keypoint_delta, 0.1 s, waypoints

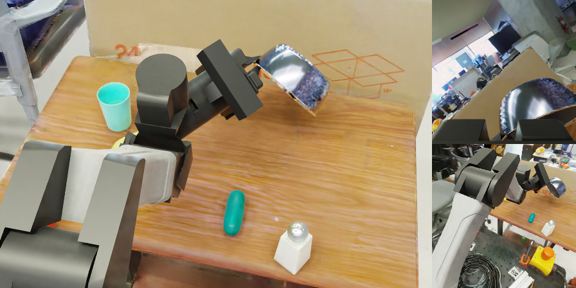R 57 517 587, 77 -9 64, 55 60 -58, 5. Camera 639, 0 77 64, 100 0 0

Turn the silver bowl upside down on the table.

R491513505520480469510482482
